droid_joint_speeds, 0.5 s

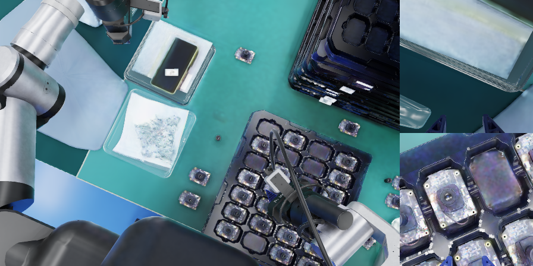R joints -48 -80 75 -125 -61 34 -91, 282 -166 63, 19 47 -86, 92 -40 -1, 23. L joints -69 48 -42 -41 71 85 152, 500 340 123, 4 -9 -99, -91 -40 0, 30. Camera 177 -6 1002, 17 7 -98, 40 -92 0

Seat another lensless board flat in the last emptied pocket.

[-0.23, 0.14, 0.01, 0.58, -0.79, 0.00, -0.75, 0.78, 0.00, 0.00, 0.00, 0.00, 0.00, 0.00, 0.00, 0.71]
